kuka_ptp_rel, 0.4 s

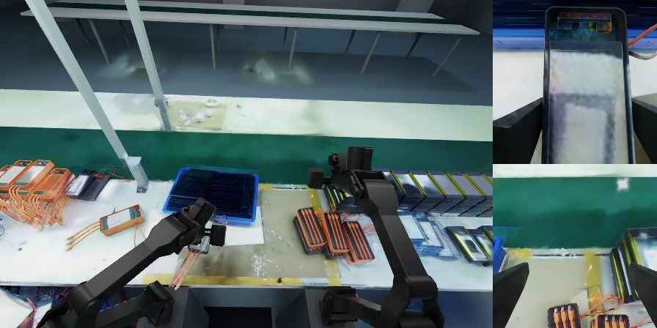R joints 0 71 74 -45 -1 1, 354 -267 277, 75 2 -66, 0 -100 -2, 86. L joints -35 60 45 -51 -12 -28, 212 165 118, 45 -5 -89, -9 -100 2, 63. Camera -102 30 815, 68 -2 -73, 1 -100 3

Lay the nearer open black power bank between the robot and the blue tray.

L: PTP_REL {A1 -16.48, A2 10.73, A3 -4.46, A4 10.39, A5 -5.92, A6 -16.03}
L: GRIP(51.7)
